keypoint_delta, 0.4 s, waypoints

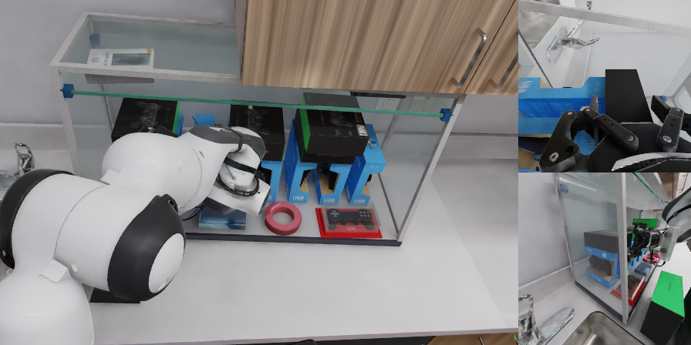R -223 686 747, -89 0 46, 0 -100 1, 82. Camera 923, 7 71 70, 100 -10 0

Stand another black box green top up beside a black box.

R496499503501447500500554499
